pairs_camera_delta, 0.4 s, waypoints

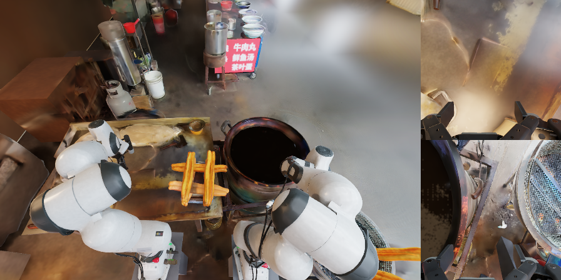R 502 265 1002, 8 63 78, 43 68 -59, 89. L -521 145 1064, 0 62 78, 49 68 -54, 90. Camera 1156, 0 -62 -78

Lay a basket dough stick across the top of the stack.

R: position x=+144 y=+88 z=-65 rotation rx=+1.7 ry=+20.4 rz=+6.7 grip=+1 | L: position x=+0 y=+0 z=+0
